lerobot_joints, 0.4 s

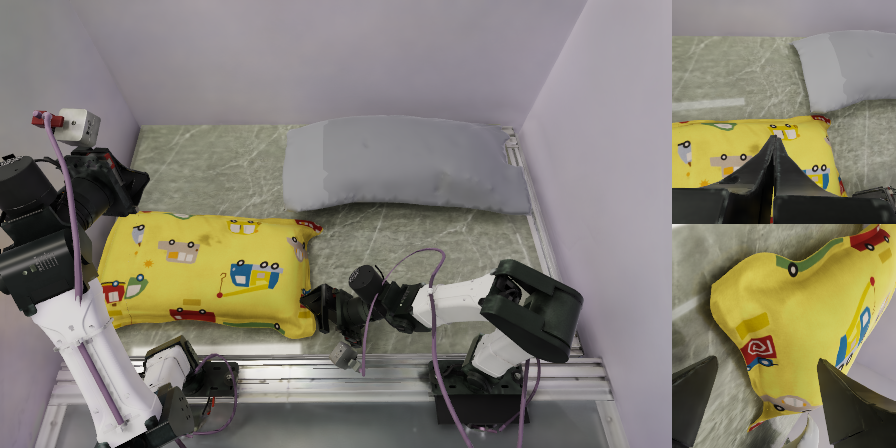R joints 60 87 26 20 -28 -106, 140 39 64, -7 81 -58, 4 58 81, 81. L joints 27 54 90 -58 39 5, 233 308 428, 93 -23 -30, -18 -97 17, 0. Camera -175 6 965, 51 -1 -86, -1 -100 1
{"right_j1.pos": 60.2, "right_j2.pos": 87.1, "right_j3.pos": 26.4, "right_j4.pos": 20.2, "right_j5.pos": -27.5, "right_j6.pos": -106.4, "right_grip.pos": 95, "left_j1.pos": 27.4, "left_j2.pos": 54.0, "left_j3.pos": 90.2, "left_j4.pos": -58.5, "left_j5.pos": 38.9, "left_j6.pos": 4.6, "left_grip.pos": 0}

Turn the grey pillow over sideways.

{"right_j1.pos": 55.6, "right_j2.pos": 80.6, "right_j3.pos": 24.9, "right_j4.pos": 13.8, "right_j5.pos": -29.9, "right_j6.pos": -108.8, "right_grip.pos": 95, "left_j1.pos": 27.4, "left_j2.pos": 54.0, "left_j3.pos": 90.2, "left_j4.pos": -58.5, "left_j5.pos": 38.9, "left_j6.pos": 4.6, "left_grip.pos": 0}
